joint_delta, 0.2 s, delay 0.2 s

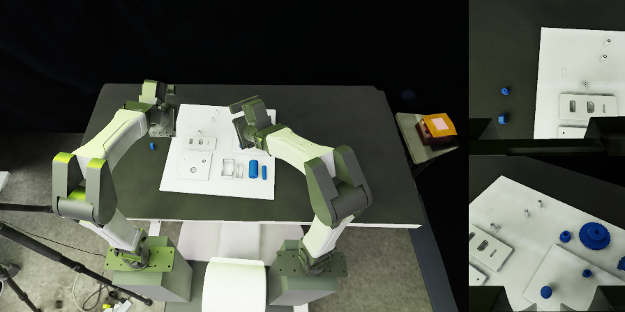R joints 27 96 60 -9 0 0, 377 -55 83, 64 33 -70, 46 -89 0, 27. L joints -9 90 69 -35 -5 -8, 367 200 117, 56 0 -83, 0 -100 0, 31. Camera -172 -42 878, 52 3 -85, 3 -100 -1

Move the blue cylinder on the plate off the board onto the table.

R503501492504501499499 L500499493497499498499
